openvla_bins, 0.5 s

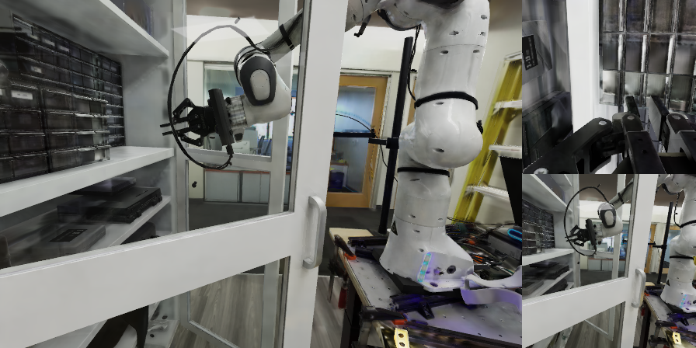R -257 -122 638, -97 23 -2, -22 -95 -20, 17. Camera 126, 5 -98 -20

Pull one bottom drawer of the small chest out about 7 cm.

86 137 140 129 128 134 50
